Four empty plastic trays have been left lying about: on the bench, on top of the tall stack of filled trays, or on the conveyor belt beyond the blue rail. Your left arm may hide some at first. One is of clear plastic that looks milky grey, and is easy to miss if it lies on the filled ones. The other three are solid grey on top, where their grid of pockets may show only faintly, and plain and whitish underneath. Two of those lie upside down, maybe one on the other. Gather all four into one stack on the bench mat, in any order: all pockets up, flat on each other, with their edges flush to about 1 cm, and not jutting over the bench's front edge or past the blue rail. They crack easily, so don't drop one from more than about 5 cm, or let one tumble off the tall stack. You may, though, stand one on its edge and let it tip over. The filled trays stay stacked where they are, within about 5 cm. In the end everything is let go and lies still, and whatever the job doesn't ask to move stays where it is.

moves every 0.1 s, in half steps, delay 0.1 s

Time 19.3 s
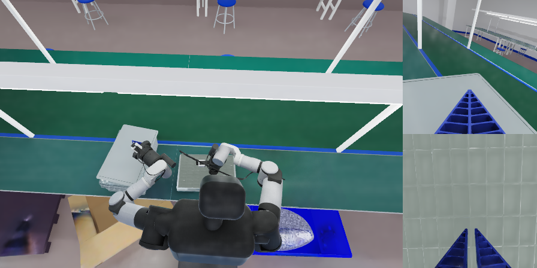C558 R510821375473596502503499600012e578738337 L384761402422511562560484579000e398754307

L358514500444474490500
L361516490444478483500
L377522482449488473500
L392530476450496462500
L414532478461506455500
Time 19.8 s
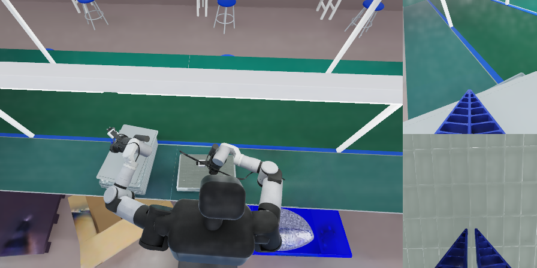C558 R510821375473596502503499600012e578738337 L351768399423553535551519584000e396743313

L437534482469512450500
L469532493479524448500
L493526505491530445500
L500516506499522460500
L502508506502514473500
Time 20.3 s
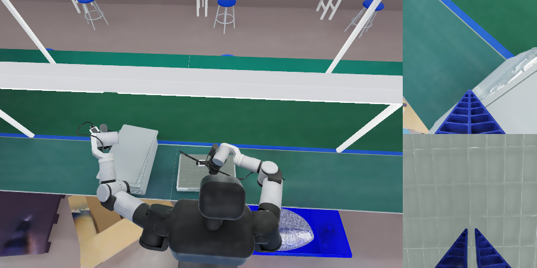C558 R510821375473596502503499600012e578738337 L345775398462585536574505567000e394732317

L504504505501508487500
hold
hold
hold
hold
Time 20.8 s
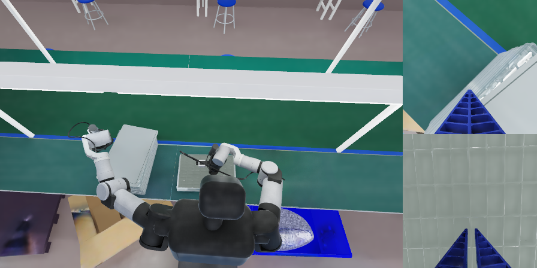C558 R510821375473596502503499600012e579737337 L345776399468587538577500564000e394730318

R500486500 L500510500
R500474500 L500518500
R512458502500522500500 L503534501500498500500
R523450499500544500500 L503544501
R554450496502552499500 L514532497
R578454491502554499500 L524512495
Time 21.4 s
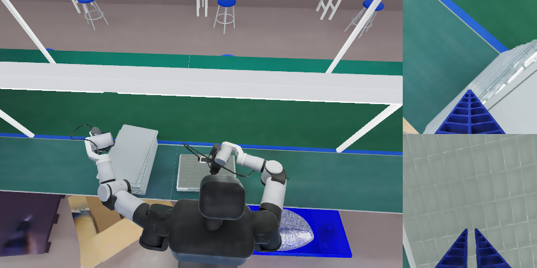C558 R516812374474596508531500595012e586733335 L346783398468587537576500565000e394734317

R604458487501556497500 L540500497
R614458485499554498500 L550502495
R621460485500552500500e590484439 L549502498
R622462482500552500500e585484432 L544504498
R622462482500552500500 L525504499
